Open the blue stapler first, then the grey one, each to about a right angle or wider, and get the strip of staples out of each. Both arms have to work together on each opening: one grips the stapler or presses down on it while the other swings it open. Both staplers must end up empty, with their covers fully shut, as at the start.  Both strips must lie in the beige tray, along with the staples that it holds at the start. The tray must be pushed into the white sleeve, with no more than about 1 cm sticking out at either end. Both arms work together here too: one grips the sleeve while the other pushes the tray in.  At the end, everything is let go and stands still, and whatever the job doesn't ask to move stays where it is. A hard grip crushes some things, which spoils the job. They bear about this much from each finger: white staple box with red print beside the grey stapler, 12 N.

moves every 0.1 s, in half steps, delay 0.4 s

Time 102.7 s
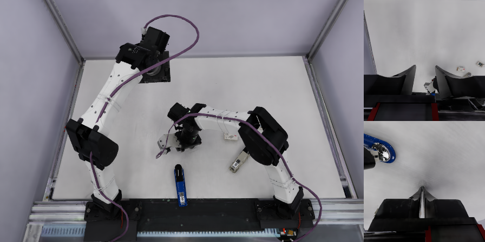C560 R499741353476597490457499590005 L470676393497580560600500505058

R503506495
R503506495
R505484496
R505462496
R527448500498522499496
R550432508498542499496
R568430517499562502495
R579428530503576504495
R581436535506582505496
R576446537506584505496
R571452537508584506495 L513506496501508498500
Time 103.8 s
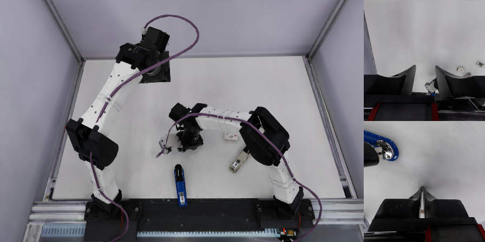C560 R504739352478597490467502594005 L470676393497580560600500505058

R567452539510586507495 L524514492505516496500
R567452541510586507496 L555528481509534491500
R567450541512586508495 L583526471516552481500
R568452542512586508496 L607512467525564473500
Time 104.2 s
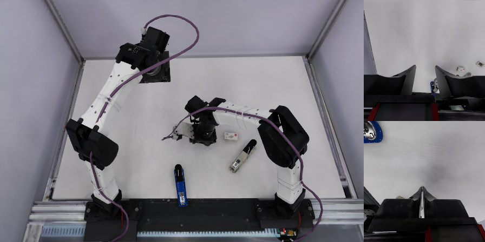C560 R518735355478598497503503600005 L470677393497580560600500505058

R571454541512586508495 L627502471534574466500
R571454541511586506495 L634500477534576464500
R571454541511586506495 L637506479534578464500
R574454540511584506495 L637508479534578464500
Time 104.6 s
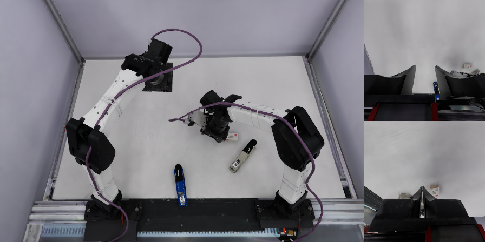C560 R530732358480598506539502592005 L475689388506582557599500489058

R577456538512584504495 L639506475535580462500
R578456536512584504495 L639500470535580462500
R579456534512584504496 L640494469536580460500
R581456531510584503496 L642494465535582459500
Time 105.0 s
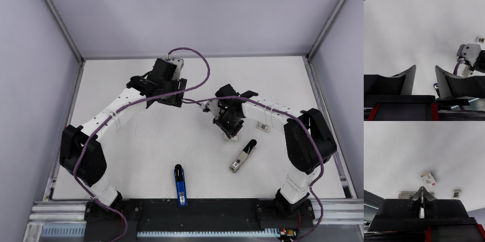C560 R540730362483598513567502574005 L487697384531576558592492462058

R584456530511586501496 L641506462531582462500
R585458528509586500495 L637522458529582465500
R586456526509586500496 L633528452528582467500
R585454528509584500496 L631526446528584467500
